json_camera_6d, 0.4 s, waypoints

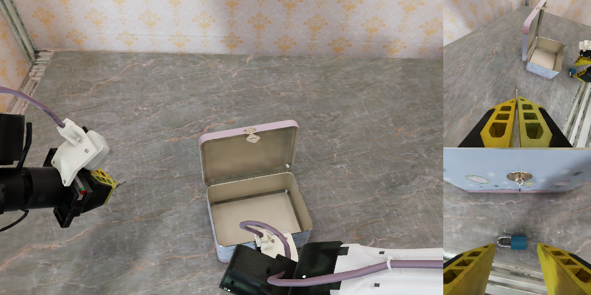R 92 246 656, -3 33 94, 98 -17 9, 60. L -178 59 630, 65 2 76, 58 63 -52, 0. Camera 697, -2 -62 -78
{"right": {"position": [0.092, 0.246, 0.656], "rotation": [-0.192, -0.927, 0.322, 0.981, -0.170, 0.094], "gripper": 0.060}, "left": {"position": [-0.178, 0.059, 0.630], "rotation": [0.492, -0.777, -0.393, 0.582, 0.629, -0.515], "gripper": 0.000}}

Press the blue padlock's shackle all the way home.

{"right": {"position": [0.088, 0.246, 0.657], "rotation": [-0.186, -0.931, 0.313, 0.982, -0.163, 0.098], "gripper": 0.061}, "left": {"position": [-0.177, 0.058, 0.630], "rotation": [0.486, -0.782, -0.391, 0.588, 0.623, -0.516], "gripper": 0.000}}
